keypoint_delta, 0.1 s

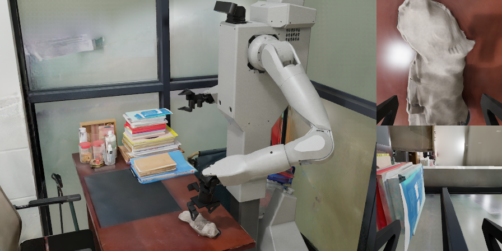R -52 688 2308, -85 -1 -53, 1 -100 0, 90. L 57 940 1461, -14 97 21, 83 -1 56, 89. Camera 1004, 0 34 94, 100 0 0

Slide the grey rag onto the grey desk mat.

R500497502501507500499498500 L498514501496500501496498502
